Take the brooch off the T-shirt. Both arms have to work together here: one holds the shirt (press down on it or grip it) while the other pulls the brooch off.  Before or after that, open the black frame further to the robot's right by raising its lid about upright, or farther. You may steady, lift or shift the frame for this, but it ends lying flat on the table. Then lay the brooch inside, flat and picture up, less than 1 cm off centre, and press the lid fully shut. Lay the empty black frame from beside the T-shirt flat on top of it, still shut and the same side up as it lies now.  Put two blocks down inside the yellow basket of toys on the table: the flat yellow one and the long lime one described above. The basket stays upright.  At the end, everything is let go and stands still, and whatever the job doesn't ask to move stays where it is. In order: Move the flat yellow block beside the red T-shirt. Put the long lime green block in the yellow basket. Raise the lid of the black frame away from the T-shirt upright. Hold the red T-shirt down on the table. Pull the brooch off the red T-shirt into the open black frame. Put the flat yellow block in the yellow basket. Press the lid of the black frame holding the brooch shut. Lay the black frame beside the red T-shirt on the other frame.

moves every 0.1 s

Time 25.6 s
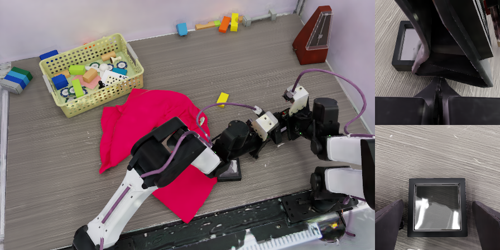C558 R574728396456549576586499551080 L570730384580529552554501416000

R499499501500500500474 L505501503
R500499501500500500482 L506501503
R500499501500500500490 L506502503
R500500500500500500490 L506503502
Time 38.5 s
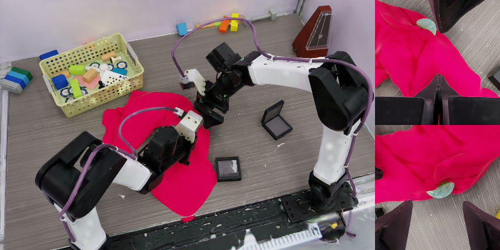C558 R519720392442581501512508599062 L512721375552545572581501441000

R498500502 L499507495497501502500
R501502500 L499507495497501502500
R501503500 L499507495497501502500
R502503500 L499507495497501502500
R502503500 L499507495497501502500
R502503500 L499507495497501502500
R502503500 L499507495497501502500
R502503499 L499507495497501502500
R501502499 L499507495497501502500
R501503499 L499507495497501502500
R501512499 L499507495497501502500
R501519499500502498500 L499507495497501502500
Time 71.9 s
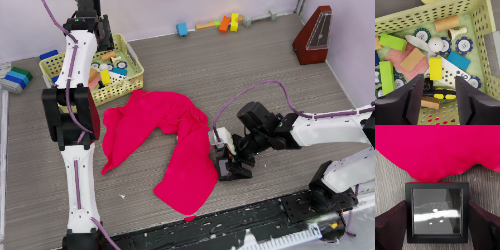C558 R533727356430571495490498600068 L438698446483576563597500525042

R514458517501513501490
R525478520499519499490
R532493522496524496490
R535498527496527496490
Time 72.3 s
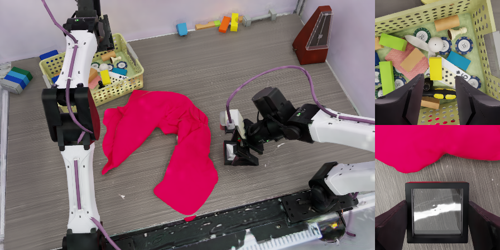C558 R538718363427568507506496600068 L438698446483576563597500525042

R537500528497528496490
R539503527497529496490
R539503527497529497490
R539502528497529497490
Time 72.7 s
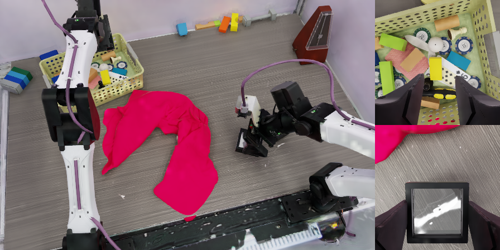C558 R548718373432569525532497595069 L438698446483576563597500525042

R539502529498529497490
R538502529498528497490
R538502528498528498490
R538501529498528498490
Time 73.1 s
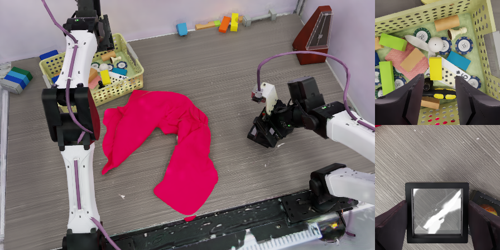C558 R559718382441570542556497583069 L438698446483576563597500525042

R538500529498529499490
R536500529499529499490
R533499529500528499490
R524498524501521499490
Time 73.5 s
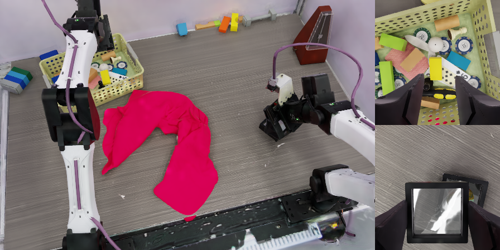C558 R569719389454571553574499567069 L438698446483576563597500525042

R520502522501518499490
R517504521502515499490
R516506520502514499490
R512508515502511499490
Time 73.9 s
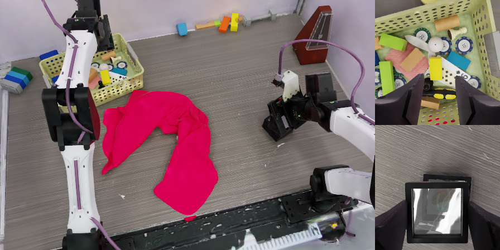C558 R573721393460572557581499558069 L438698446483576563597500525042

R508509511502508499490
R505508509502506499490
R505508509503505499490
R505507509503505499490
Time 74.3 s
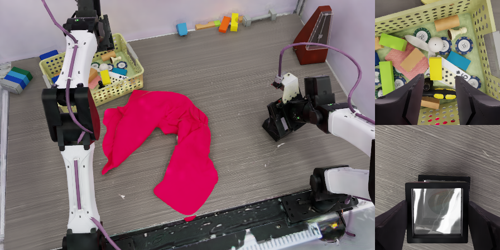C558 R574724394461572558582499557069 L438698446483576563597500525042

R505507508503505499490
R505505508502505499490
R505502508502505499490
R505500508502505499490
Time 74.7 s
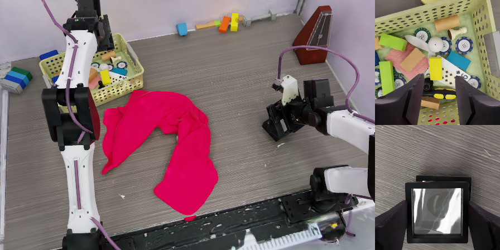C558 R574726394461571558582499557069 L438698446483576563597500525042

R505499507502505499490
R505500506502505499490
R505500505501505499490
R505500505501505499490
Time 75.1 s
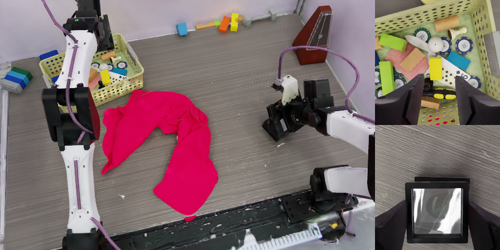C558 R574726395462571559583498556069 L438698446483576563597500525042

R504499505501504499490
R503499504501503500490
R502499503
R501500501
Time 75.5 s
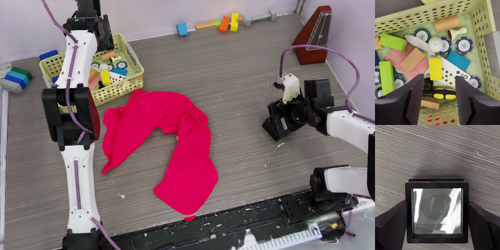C558 R575726396464570561585497553069 L438698446483576563597500525042

R499500500
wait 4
R497502500
R496503500
R496503500500499500521
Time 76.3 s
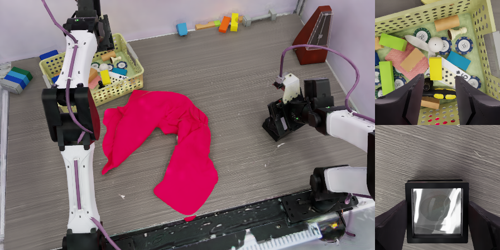C558 R575726396464570561585498553069 L438698446483576563597500525042

R498501500500500500521
R498501499500500499518
hold
hold
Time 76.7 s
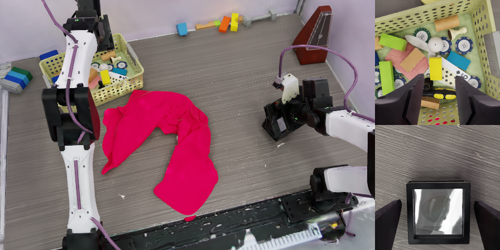C558 R574727396464570561585497553088 L438698446483576563597500525042

hold
hold
R500484500
R500469500
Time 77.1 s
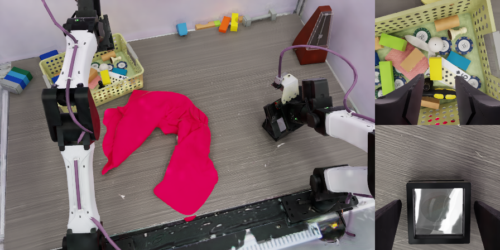C558 R575727396465571561585497553088 L438698446483576563597500525042

R500453500
R499441503
R500457500
R501479494496499500500
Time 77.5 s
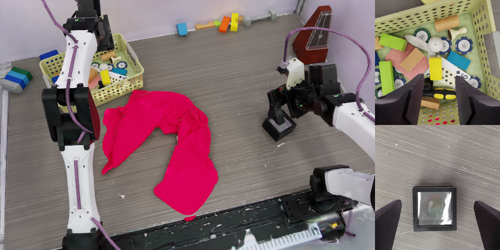C558 R574712398464568565585495552088 L438698446483576563597500525042

R501497491494499500500
R501499493495499500500
R498495497
R498493499
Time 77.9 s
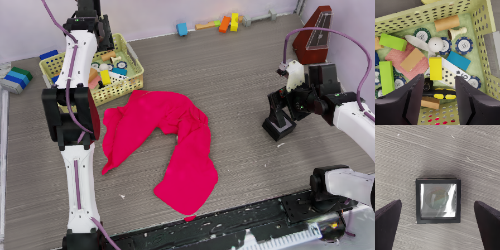C558 R575713396465571561585497553088 L438698446483576563597500525042

R498492501
R498493502
R498496501
hold
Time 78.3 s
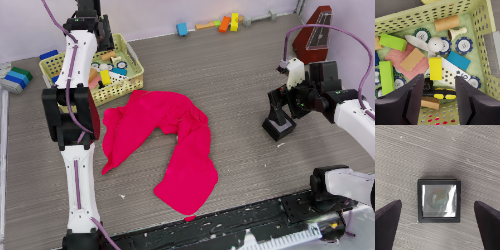C558 R574711396464571561585497553088 L438698446483576563597500525042

hold
hold
hold
hold
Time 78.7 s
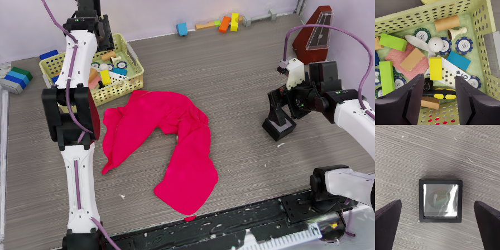C558 R574711396463571560584498554088 L438698446483576563597500525042

hold
hold
hold
hold
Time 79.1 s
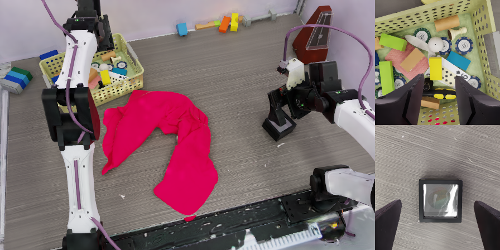C558 R574711396463571560584498554088 L438698446483576563597500525042

hold
hold
hold
hold
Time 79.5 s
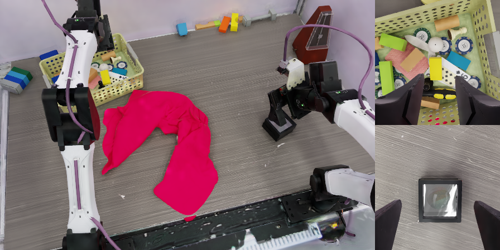C558 R574711396463571560584498554088 L438698446483576563597500525042

hold
hold
hold
hold
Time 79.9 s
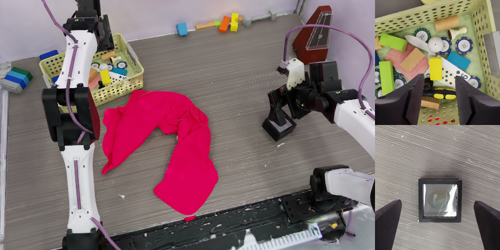C558 R574711396463571560584498554088 L438698446483576563597500525042

done
